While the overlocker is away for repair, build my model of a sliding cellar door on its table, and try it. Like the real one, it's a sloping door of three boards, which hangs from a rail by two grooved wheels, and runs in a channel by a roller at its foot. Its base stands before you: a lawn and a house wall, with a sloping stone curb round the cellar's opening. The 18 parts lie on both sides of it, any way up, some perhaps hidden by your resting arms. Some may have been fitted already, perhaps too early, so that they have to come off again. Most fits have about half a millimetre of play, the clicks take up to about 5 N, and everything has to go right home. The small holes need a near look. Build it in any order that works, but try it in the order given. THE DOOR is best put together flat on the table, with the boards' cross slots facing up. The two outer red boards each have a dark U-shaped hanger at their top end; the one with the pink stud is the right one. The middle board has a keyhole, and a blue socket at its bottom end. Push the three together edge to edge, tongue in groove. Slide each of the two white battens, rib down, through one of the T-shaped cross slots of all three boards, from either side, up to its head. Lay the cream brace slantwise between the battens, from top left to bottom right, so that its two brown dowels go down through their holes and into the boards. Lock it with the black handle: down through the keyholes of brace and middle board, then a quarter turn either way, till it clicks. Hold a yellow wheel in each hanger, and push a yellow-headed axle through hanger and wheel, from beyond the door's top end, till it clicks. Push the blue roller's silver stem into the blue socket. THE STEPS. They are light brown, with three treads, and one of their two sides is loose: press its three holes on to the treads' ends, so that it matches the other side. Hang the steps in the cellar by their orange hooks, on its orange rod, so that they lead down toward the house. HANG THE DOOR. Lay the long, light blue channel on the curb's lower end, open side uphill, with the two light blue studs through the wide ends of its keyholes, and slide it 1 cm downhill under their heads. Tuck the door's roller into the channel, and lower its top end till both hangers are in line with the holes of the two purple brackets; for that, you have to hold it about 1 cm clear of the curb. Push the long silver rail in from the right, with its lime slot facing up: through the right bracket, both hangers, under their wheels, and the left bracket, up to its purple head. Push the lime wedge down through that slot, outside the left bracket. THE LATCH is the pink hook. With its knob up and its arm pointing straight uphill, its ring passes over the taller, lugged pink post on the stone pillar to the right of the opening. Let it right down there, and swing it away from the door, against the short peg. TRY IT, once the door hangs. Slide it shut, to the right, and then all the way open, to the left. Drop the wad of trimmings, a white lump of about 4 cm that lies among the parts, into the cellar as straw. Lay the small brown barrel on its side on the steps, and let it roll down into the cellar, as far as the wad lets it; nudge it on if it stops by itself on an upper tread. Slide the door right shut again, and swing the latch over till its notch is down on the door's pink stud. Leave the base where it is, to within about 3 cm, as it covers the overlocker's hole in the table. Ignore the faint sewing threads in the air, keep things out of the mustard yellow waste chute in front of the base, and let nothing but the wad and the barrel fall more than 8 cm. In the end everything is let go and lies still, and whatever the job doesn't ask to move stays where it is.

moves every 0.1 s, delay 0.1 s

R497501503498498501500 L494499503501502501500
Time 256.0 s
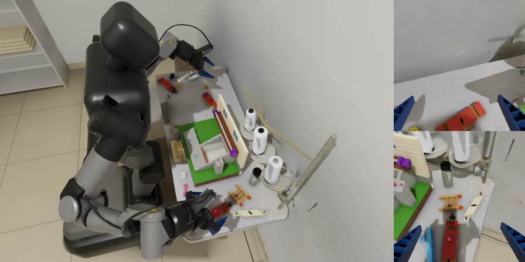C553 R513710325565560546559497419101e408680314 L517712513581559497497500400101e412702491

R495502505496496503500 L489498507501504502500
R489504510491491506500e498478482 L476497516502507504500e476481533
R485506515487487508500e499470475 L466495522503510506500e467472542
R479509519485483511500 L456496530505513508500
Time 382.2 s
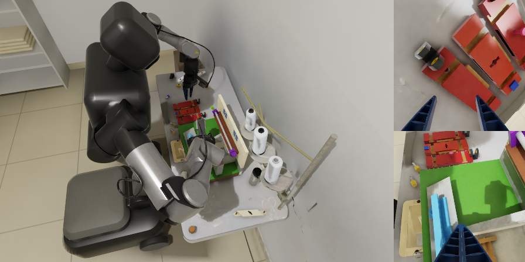C553 R496737421491572569599498514000e488662314 L479761509497591459449463422047e432658527

R483513557501496500500e508545544 L491505507489517483500
R483516556501497501500e501545546 L491505505490517482500
R483519555501498502500 L490506504491516482500
R484522554501497501500 L491506504491516481500
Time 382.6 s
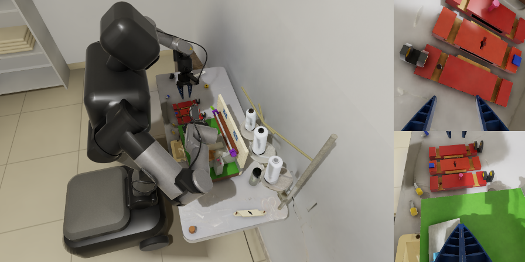C553 R489744445487571569598499519000e491678333 L476763512508583445420473447047e426663527

R483524554500497501500 L491506505492515480500
R485526550500497500500 L493505504493513481500
R485527546e486522549 L494504503494511483500
R490529532500498501500e484518537 L497502502496507488500
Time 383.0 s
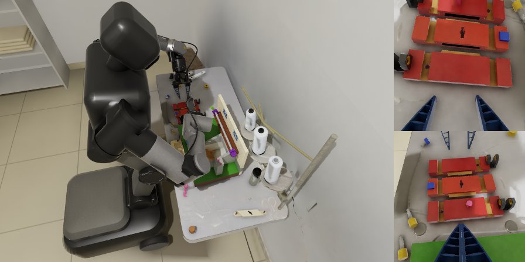C553 R483754466485571569597498523000e489687352 L472765513517574435405495469047e424670524

R492530522 L498501501497503493500
R499525509 L500500500498501496500
R497518502
R500510499
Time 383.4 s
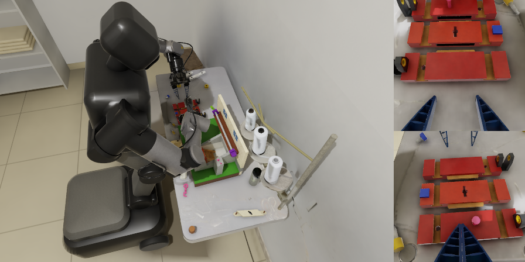C553 R481764471483570569597499524000e485692361 L472765514520571433404500472047e425673522

R499504499
hold
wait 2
R500502500
R500505500
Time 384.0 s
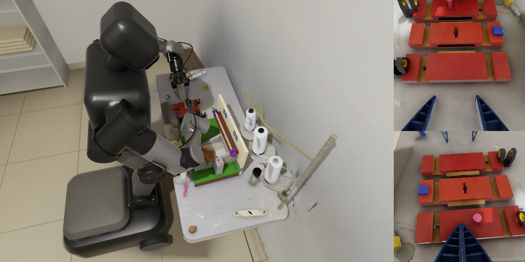C553 R481765471483570569597500524000e484692362 L472765514520571432404500472047e425673522

R500506499
R500505499
R500503500
R500503500
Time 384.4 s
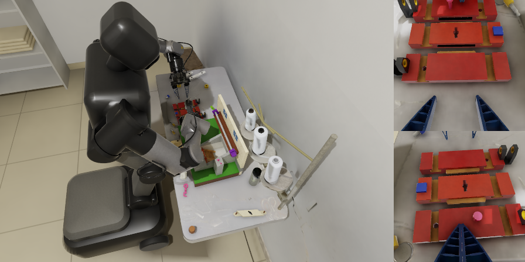C553 R481766471483570569597500524000e484692362 L472765514520571432404500472047e425673522

R500503500
R500504500
R500505499
R500506498
